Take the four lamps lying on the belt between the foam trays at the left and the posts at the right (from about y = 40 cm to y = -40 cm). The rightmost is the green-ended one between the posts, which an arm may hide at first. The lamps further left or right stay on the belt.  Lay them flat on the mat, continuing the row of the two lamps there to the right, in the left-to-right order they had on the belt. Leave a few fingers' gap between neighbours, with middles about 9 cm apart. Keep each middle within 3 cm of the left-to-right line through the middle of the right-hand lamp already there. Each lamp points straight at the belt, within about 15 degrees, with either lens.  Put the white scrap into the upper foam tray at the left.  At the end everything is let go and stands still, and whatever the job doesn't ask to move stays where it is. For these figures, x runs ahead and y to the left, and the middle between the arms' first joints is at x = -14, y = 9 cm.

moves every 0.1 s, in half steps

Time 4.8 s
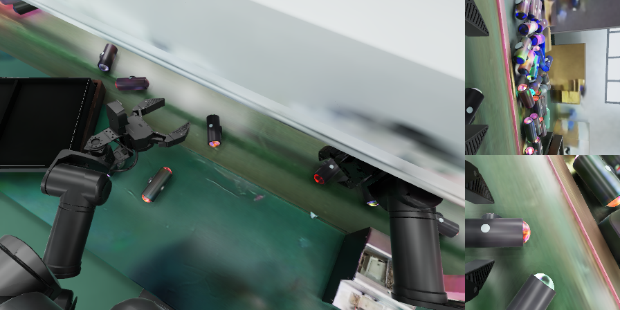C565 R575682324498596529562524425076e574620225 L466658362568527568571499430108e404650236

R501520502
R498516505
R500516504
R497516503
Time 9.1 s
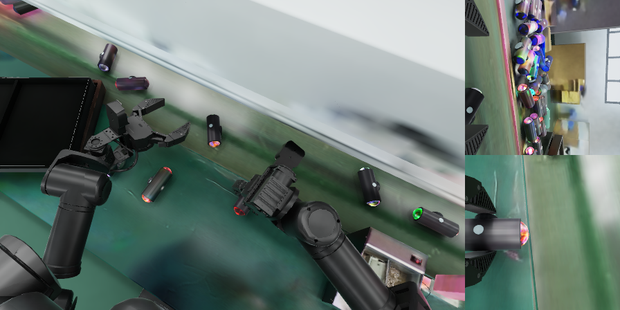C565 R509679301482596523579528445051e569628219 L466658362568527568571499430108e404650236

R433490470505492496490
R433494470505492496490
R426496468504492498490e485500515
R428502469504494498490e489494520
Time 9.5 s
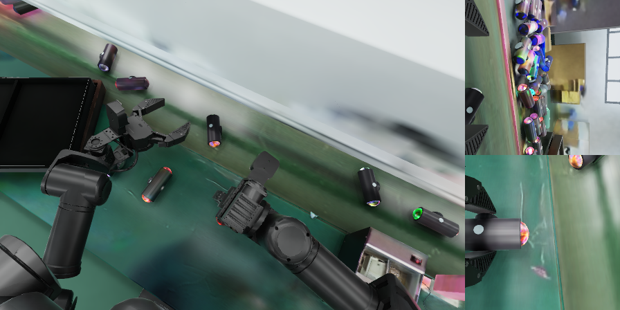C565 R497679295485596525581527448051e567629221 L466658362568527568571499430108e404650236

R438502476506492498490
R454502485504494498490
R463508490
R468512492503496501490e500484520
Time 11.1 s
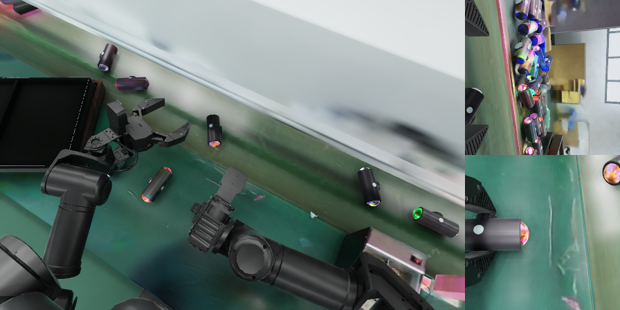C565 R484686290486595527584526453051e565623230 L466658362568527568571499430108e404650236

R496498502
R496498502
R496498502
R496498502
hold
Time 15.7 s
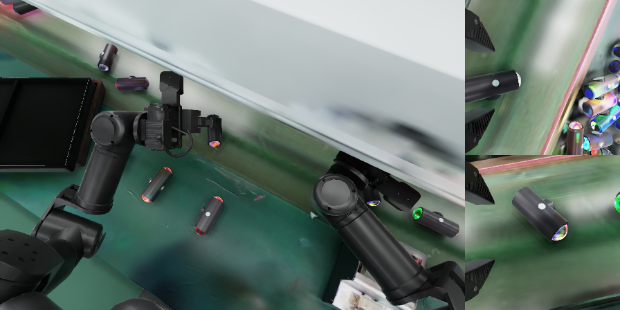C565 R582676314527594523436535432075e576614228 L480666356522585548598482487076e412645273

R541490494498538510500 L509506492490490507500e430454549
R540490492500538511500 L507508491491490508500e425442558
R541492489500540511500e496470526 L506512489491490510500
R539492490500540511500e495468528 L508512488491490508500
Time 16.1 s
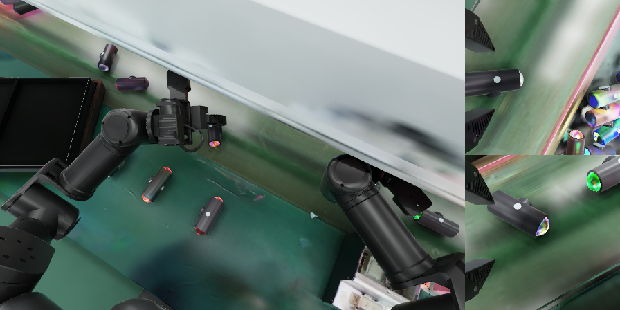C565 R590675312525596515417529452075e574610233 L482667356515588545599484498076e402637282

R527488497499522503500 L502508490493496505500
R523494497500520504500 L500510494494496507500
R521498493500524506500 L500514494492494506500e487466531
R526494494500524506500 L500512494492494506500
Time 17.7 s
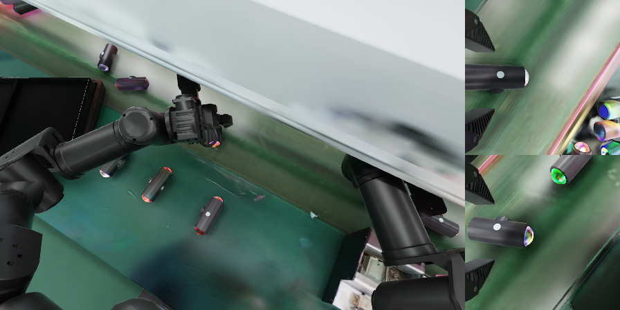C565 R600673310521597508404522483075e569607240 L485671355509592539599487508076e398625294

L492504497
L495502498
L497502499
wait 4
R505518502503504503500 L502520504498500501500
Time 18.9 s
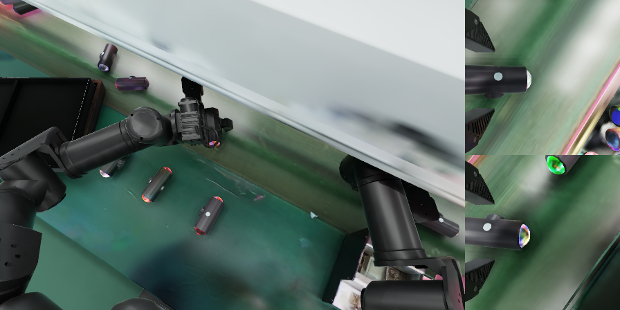C565 R602681310518598510403520488075e566610239 L485680357508593536599489507076e400624295

R499518503 L499516507
R499514503 L500512506
R503514503 L501512508
R501516502 L502516506
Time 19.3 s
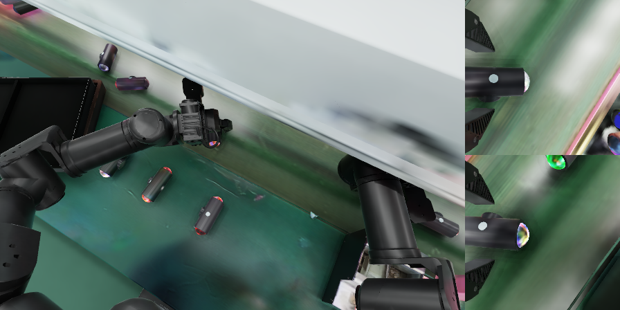C565 R602684311518598510403519488075e564611240 L485683358507593536599489507076e400624296

R501516502 L503516503e502490510
R501514502 L503514503e500486511
R501514502 L500512506
R501510502 L502510506
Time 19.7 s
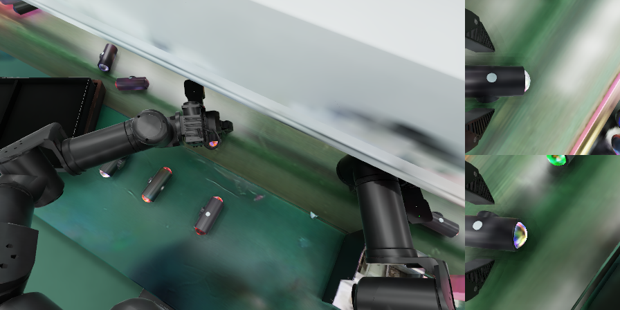C565 R603686311518598510403519488075e563611240 L485686359507593536599489507076e400622297

R499504503 L502504504
hold
hold
hold
hold
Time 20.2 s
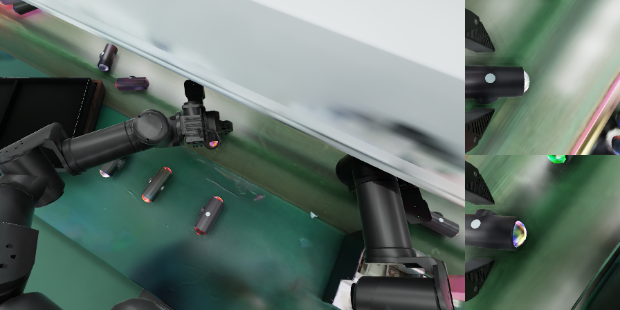C565 R603687311518598510402519488075e563612241 L485686359507593536599490507076e400623297

R501498502502500499460 L502500499500500500460
R501498502502500499460 L502500499500500500460
R502502499500500500460 L500500500500500500460
R497504497499500503460 L496502502498500501460
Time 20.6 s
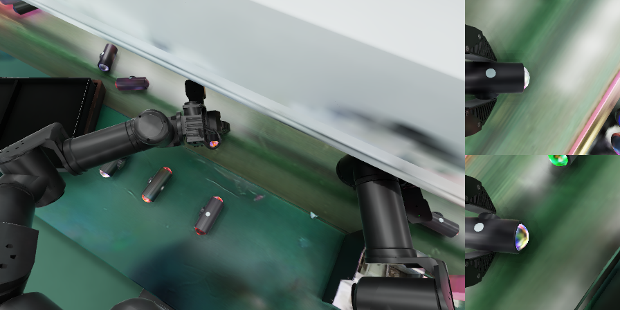C565 R603686312518598511403519488052e563612240 L486686359508593536599489507050e400623297

R497504497499500503460 L496502500498500501460
R497504497500500500460 L496502500500500500460
R497504497 L496502502500500500460
R497504497
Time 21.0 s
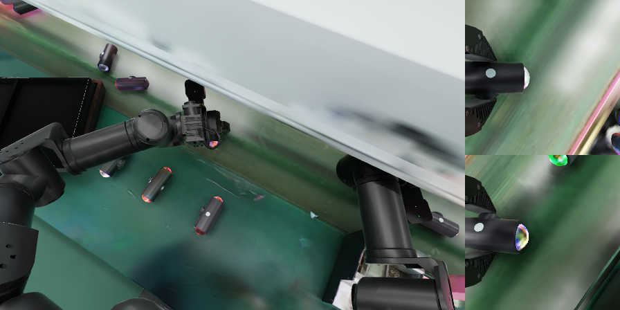C565 R603686312518598511403520488052e563612240 L486686359508593536599489506050e400622297

R498504496
R492490497499498503490 L496494500
R488478497498494501490 L496486500
R477464497501480497490 L495472498
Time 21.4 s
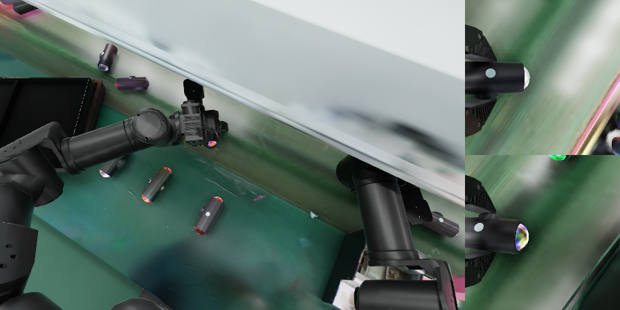C565 R599684310515598511403517484052e565612238 L484685358507593535599490507050e399622297

R471454497504468494490 L500458496
R467466494504462494490 L500452494501504497490
R465478493504460494490 L501452491503506497490e479468511
R465486493504460494490 L498456486504506498490e474466511
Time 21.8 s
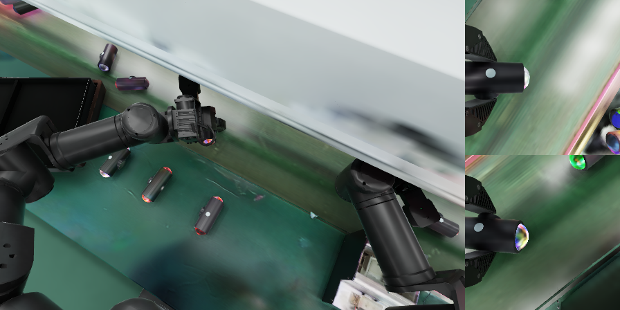C565 R592679309514598516410519461052e574615229 L483678357508593535599490505050e396618298

R463490494505460496490e541496459 L498462479502508499490
R463492494503460497490e540492461 L496470471501510497490
R467486494504460494490 L492472471502510499490
R466490497505460496490 L492480465502512499490
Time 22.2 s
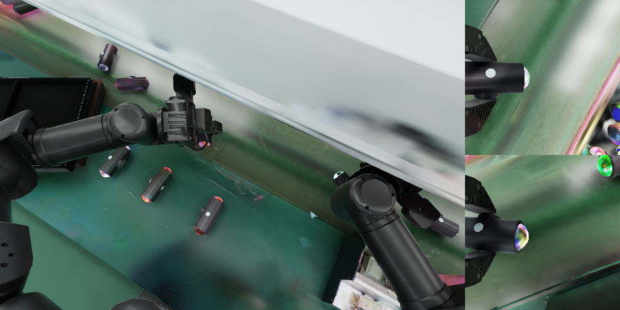C565 R584678307509597521425521437052e581615221 L480673351509593535600490499050e390613298

R462496492506460498490 L493484464501512497490e468468496
R465496493506462498490 L493488462499512498490e468466496
R465496493506462498490e529484470 L491490463500512500490
R464496496504462498490e530478474 L494492461501514497490
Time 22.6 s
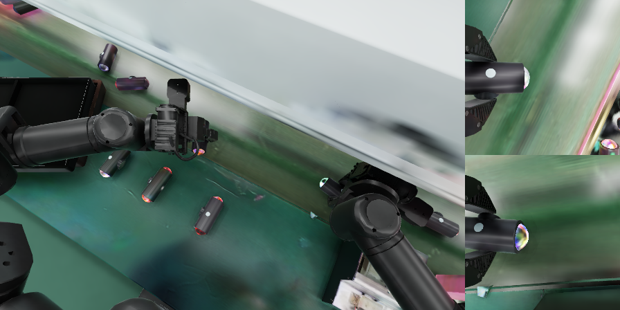C565 R575680305502597524445522420052e585615214 L478671344512593535599490492050e384608296

R465492495505460496490 L493498457501514497490
R464492496506460498490 L491498458500512500490
R461496490504462498490 L492496460500512500490
R459496489504462498490 L492496460499512498490
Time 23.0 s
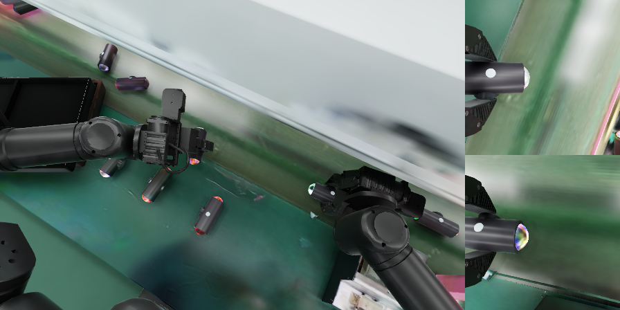C565 R567679303496597526469523408052e589613210 L475671337515593533598490484050e379603294

R455494491504462498490 L491498458499512498490
R454494489504462498490e518480486 L492496460500512500490
R453492487504460500490e518478490 L492496460502512499490
R453486487504460498490 L491496458501514497490
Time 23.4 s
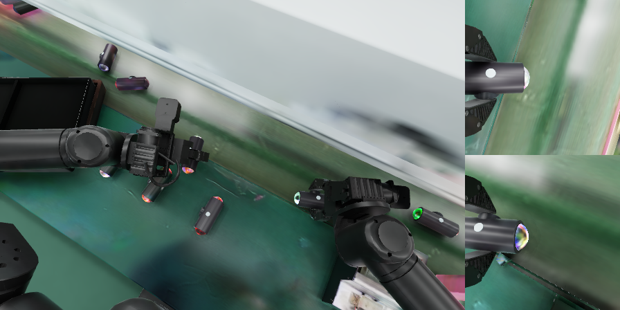C565 R557680299488596524495524403052e591611207 L473671329518593533597490476050e375598292

R453486487504462498490 L488498457499512498490
R445488484502460499490 L489498459500512500490
R447488481501462497490 L491498458500512500490
R442484481501462497490 L490498456500512500490
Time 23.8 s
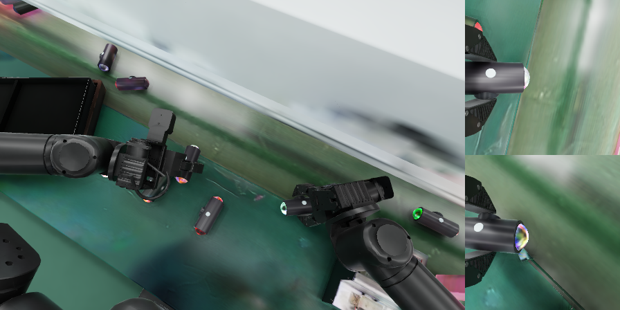C565 R546678295482596519522523405052e592610207 L470671322520593531595490469050e371591290

R438482481501460497490 L488498457497512499490
R435482480503462497490 L490498456497512499490
R436482477503464497490 L489498459500512500490
R436484477501464497490e499480524 L490502456499514498490
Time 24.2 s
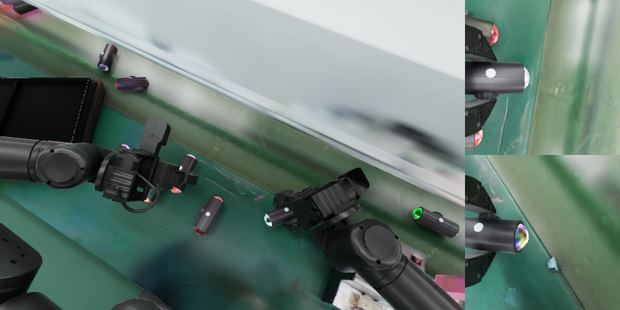C565 R533676289479597513546522414052e591609210 L467671315523593529592490462050e368585288

R437484479501464497490e498478531 L490506456499512498490
R437486479503462497490 L489512459498510501490
R434490478503462497490 L493516457498510501490
R434496478501464497490 L493522464500510500490
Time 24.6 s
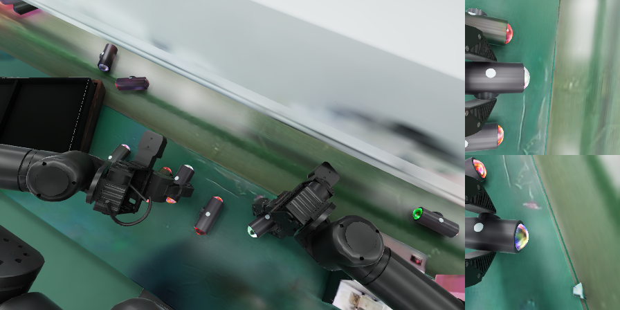C565 R520675284478597507567521428052e590607216 L465673308524593528589490455050e367581286

R434498478501466497490 L495526463497510499490
R438508481503468497490e481486543 L498530468497508499490
R444514485503470497490e481484543 L499530477
R464510491503480497490 L503522481
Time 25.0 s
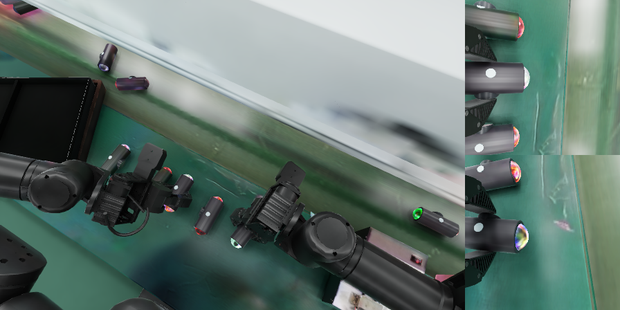C565 R508678279478598502580519444052e586606223 L464679304525593527587490452050e366583286

R475514498501488497490 L503518488
R480520500502490499490 L506516493
R480520500502490499490e491490519 L505516491497502499490
R485516500502494499490e494486518 L505512491
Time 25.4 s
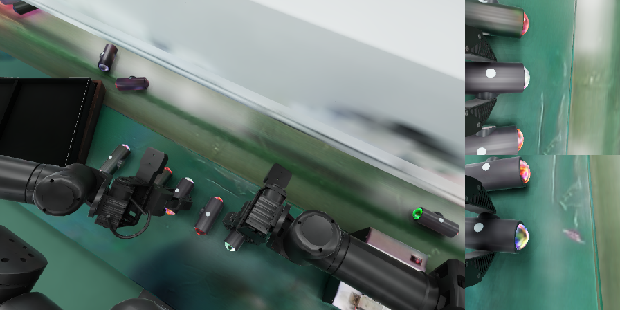C565 R504682278479598500584518449052e584606226 L464682303525593526587490452050e367585286

R489510505504494498490 L506510493
R493506505 L506506493
R493506503 L506506493
R493510505 L505506496
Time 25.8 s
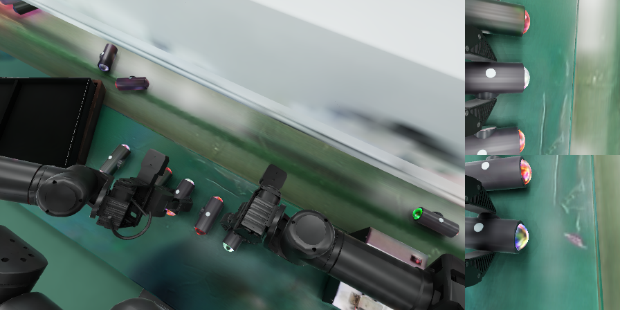C565 R503684278479598501585518450052e583605228 L464684302525593526587490451050e367586286

R493512505 L507508495
R495512504e498490510 L507506495
R494504502e499488509 L506502493
R500498504 L505500496
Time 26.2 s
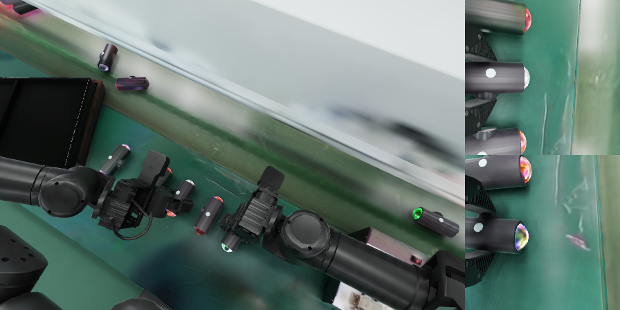C565 R502686278479598501585518450052e582605229 L464685302525593526587490451050e367587286

R500496504 L505498496
R500496504 L505498496
R500496504 L505498496
R500496504 L505498496
R500498504 L503498497
hold
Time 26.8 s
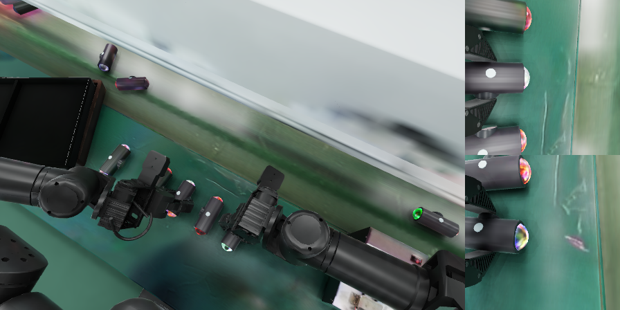C565 R502686278479598501585519451052e582604229 L465685302526593526587489451050e367587286

hold
hold
hold
R500498500500498500525 L500500500500502500517
R502498499500498500525 L500500500500500500517
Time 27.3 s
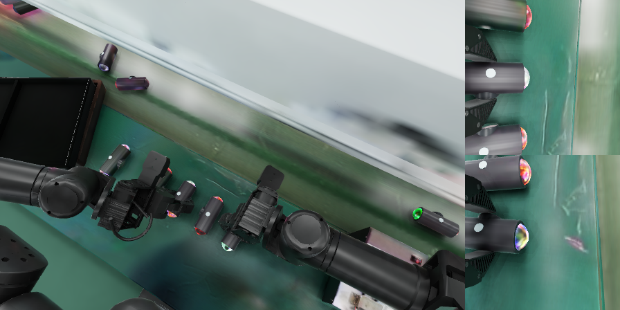C565 R502686279479598502585519451059e582604229 L465685301526593525586489451054e367587286

R506486500500500500523 L499490503500500500515
R511474500500502500511 L499478503500500500507
R527458508504506498500 L505460507
R543452514506512498500 L509450507
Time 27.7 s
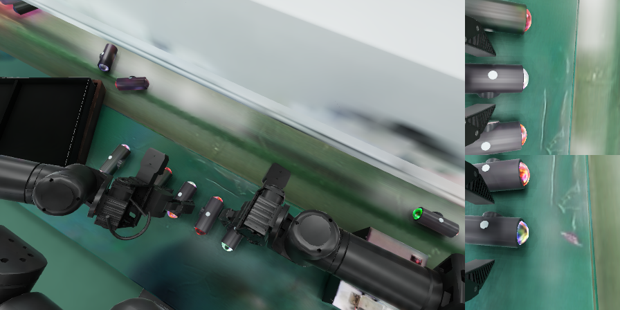C565 R506680279480598503584519449075e585602227 L465680301526593524587489451065e367585286

R555458522507516497500 L522448510501504497500
R560468524507516497500 L528452510500506496500
R566478527507518497500 L540460511500506496500
R566484528509520496500 L545468509500506496500
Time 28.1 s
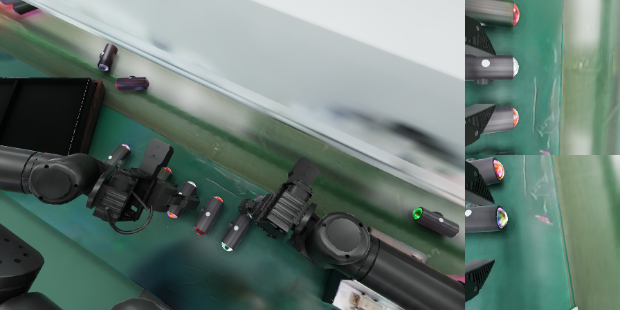C565 R518675284483598511577520440075e590598221 L470672302528593522585487448065e368585287

R565488531508520494500 L554476510500506494500
R564492529507520495500 L554484510498506494500
R565494531508520494500 L556490509498506494500
R568496532508520494500 L554494510498506494500
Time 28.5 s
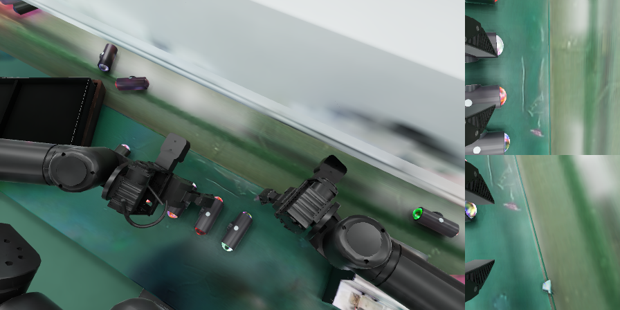C565 R531673290488598518569521431075e594596216 L481670302532593519582483445065e373596291

R565498531508520494500 L555498507498506494500
R569500534508522494500 L555500507498506494500
R565504531507520495500 L554504505496506495500
R567504530507520495500 L552506506496506495500
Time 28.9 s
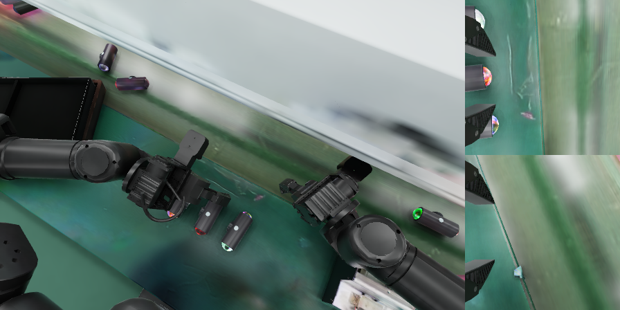C565 R544673297495597525560523423075e595596214 L492671303536592515579479442065e380606294

R568504528506522493500 L552508504497506497500
R567506526506522493500 L551508502497506497500e548550510
R566506522506522493500 L552508500497506497500e551548509
R569506519505524491500 L553508502497504499500
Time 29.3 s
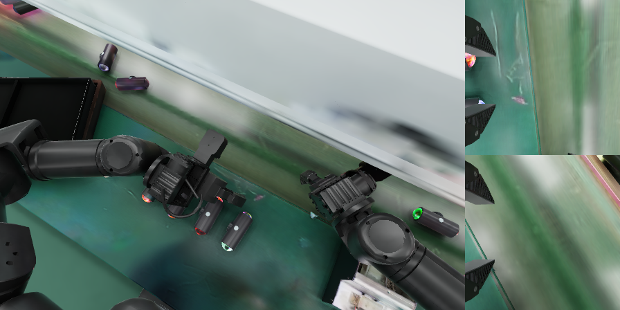C565 R558674302505595530548524416075e596596212 L502673303538592512576476439065e390615296

R569504514503524492500 L553506502498504501500
R569506510501524493500 L554506499496504502500
R572506506503526492500 L553506497
R573504504502526490500 L552508495498502501500
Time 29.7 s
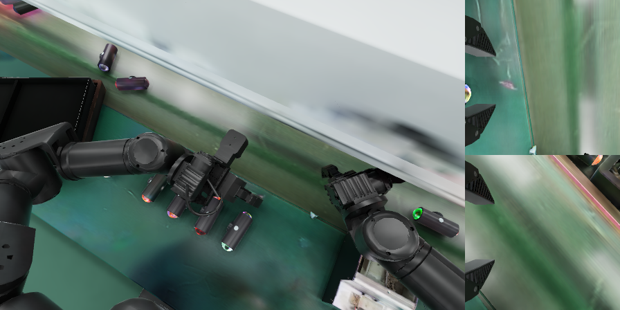C565 R572674305516594531533525409075e596596211 L513674302538592509575475438065e401621298

R573504497501526491500 L552508493497504503500
R572504496499526492500 L550506496
R570504490499528492500 L552504495498502505500
R571502487499528492500 L551506492499500507500
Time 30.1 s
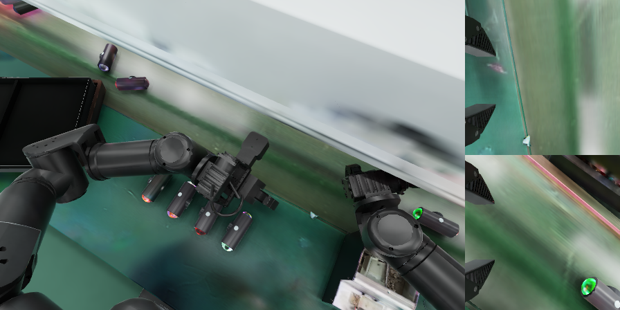C565 R587674305527592527517524404075e596596211 L523676301535593507575477438065e414625300

R567502483497526493500 L552504489499500507500e564494518
R568500480497526493500 L552506489499500507500e562486519
R568500476497528493500 L551504492501500508500
R567498474497528493500 L549504488499498509500
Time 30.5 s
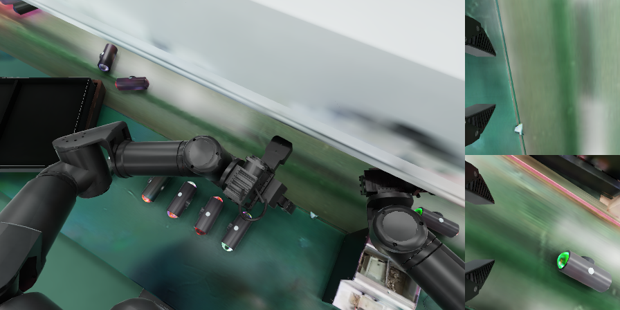C565 R601673300536591520499522402075e596596211 L533677298530595507576481438065e427624302

R566496472497526493500 L550504485499498509500
R566496472495526493500 L551504487500498511500e571474513
R567496469494528492500 L550504485498498512500e572464515
R568496471494528492500 L549502492501498513500
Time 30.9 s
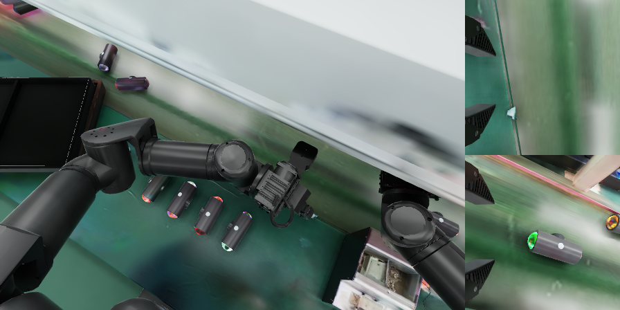C565 R615673295544589509481519404075e596596212 L543678295522597506579486440065e441620303

R564496473495526493500 L547506489500496511500
R566496472495526493500 L549506488500496511500
R538498482497516497500e499482513 L528504495500498506500e543462510
R532500484497514497500e500478515 L526500495500498504500e539454514
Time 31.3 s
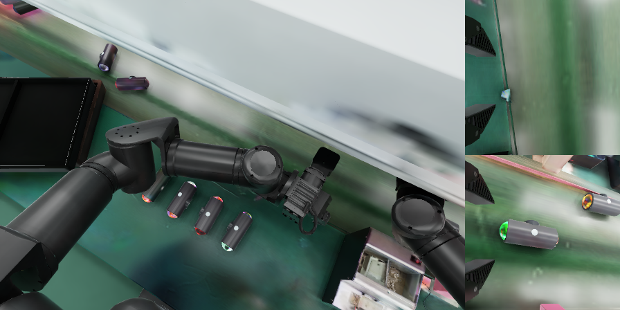C565 R625672290548588500467517407075e596594214 L551679292517598506581490442065e453617302

R539494485496516495500 L525502502503498507500
R541496485496516495500 L532502493500498506500
R522498491497510499500 L516502497
R516500491497508499500 L513502501500498504500e523462508
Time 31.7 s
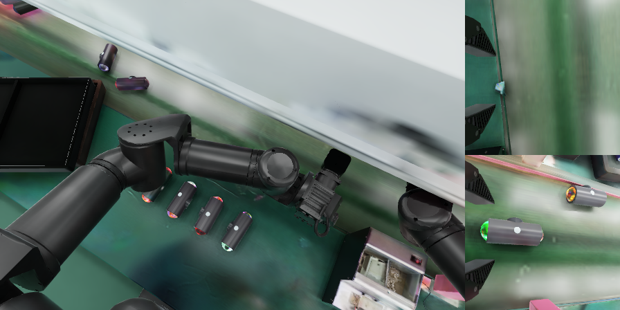C565 R631672287549587494460517410075e595592216 L555680291513599505582492443065e459613301

R518500492497508499500 L514504498e528454510
R518502492499508498500e499482513 L516500506
R516502491497506499500e499478513 L510502502502500504500
R517496495497504497500 L510502498
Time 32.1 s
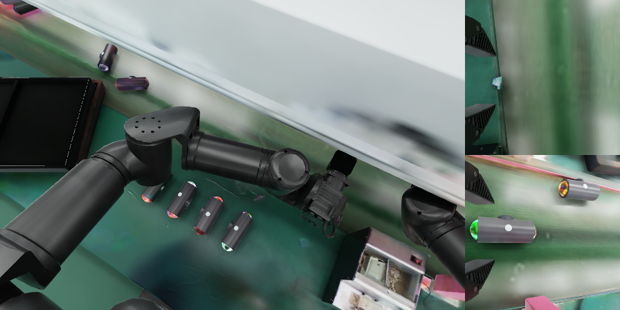C565 R635672286550586490455516412075e594590218 L558680290511599506582494443065e463607302

R516498496499504498500 L512500497e522470500
R513502495500504500500 L511502500499500503500e520466502
R512502493498506501500 L509498507
R507502497e498488510 L506500504
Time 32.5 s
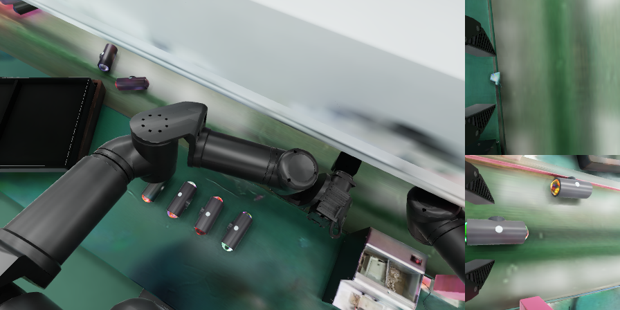C565 R638672285550586488452516414075e594590219 L559681290510599505582495444065e466603302

Re498488510
R501496502
hold
hold
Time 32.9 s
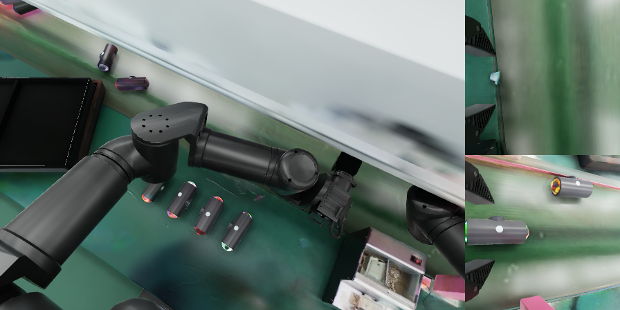C565 R638672285550586488452515414075e594589220 L560681290510599505582495444065e467603302

hold
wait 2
R502504499 L500504500501488502471
R506510500497498503500 L500510500499476503471
R506512500 L501514493497478503477
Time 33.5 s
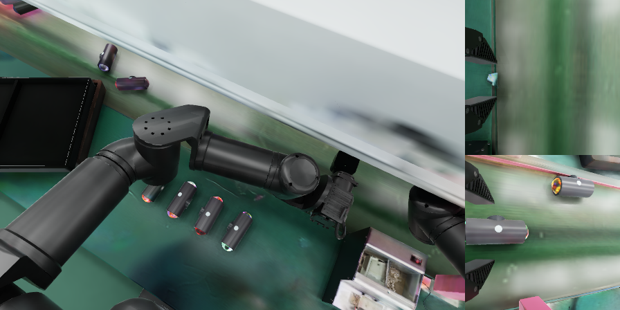C565 R639673285549586487452514413075e594589220 L560682291508599507588496452042e467604301

R506512500499500503500 L501512493498482501491e507496497
R505514502497500503500 L503512497498484501500e508490499
R504512500 L499510503501488502500
R504512500 L501510502500492500500
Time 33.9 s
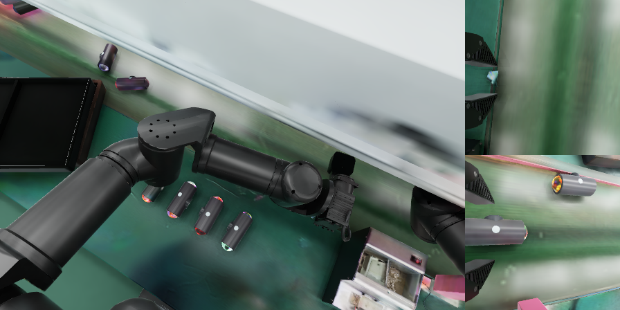C565 R640675285548587486452512413075e593590221 L560683290507600506592496461037e469604300

R504514500499498503500 L498512501500494500500
R504514500 L497512497498494501500
R504512500 L499512498e506488500
R504514498499500503500 L499512498e507486501
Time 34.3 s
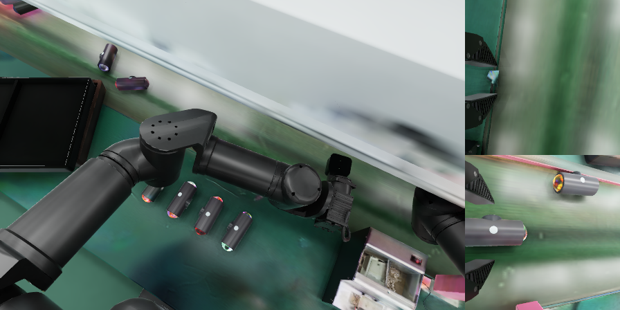C565 R641677284547587486453511413075e593591221 L560686289506600505593496464037e469604300

R502514499 L499506507
R504514500 L500506504
R504516500 L501506502
R504514498 L500506500
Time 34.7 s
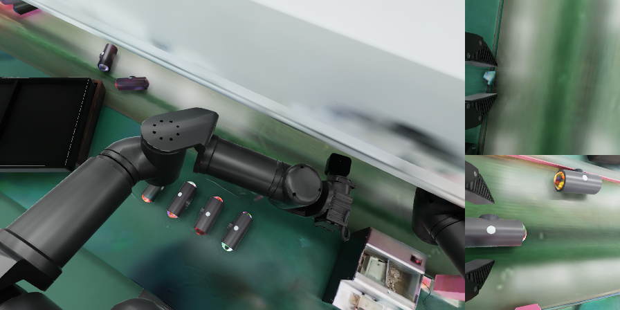C565 R642679284546588485452511413075e592592222 L560687290506600506593496464037e470603300

R502514499 L499506498
R502514499 L499506498
R502514499 L499506498
R504514498 L499506498
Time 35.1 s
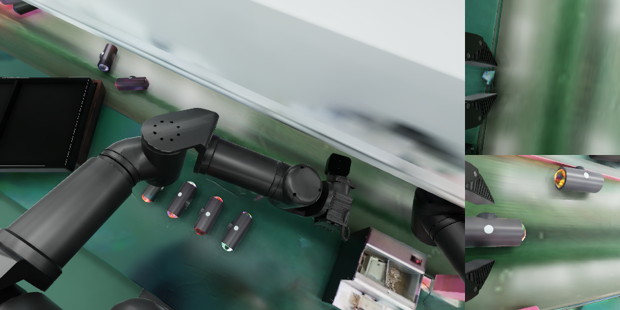C565 R643682284546587485452511413075e591593222 L560687290506600506593496464037e470603300

R504516500 L499508498
R502514499 L499506498
R502514499 L497506499
R502516499 L499506498
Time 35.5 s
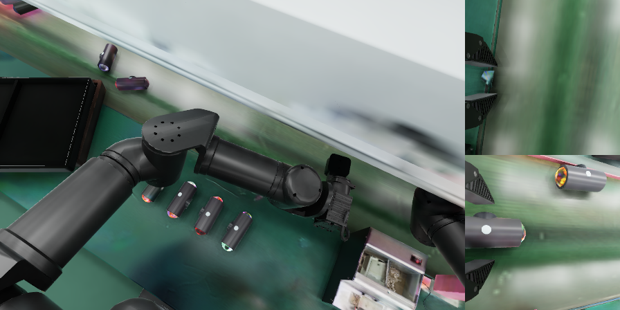C565 R644684284546587486452511413075e591594223 L561688290506600506593496464037e470603299

R504514498 L499506498
R500508500 L497508499
Re498512496 L497508499
R498502501e498512496 L497508499
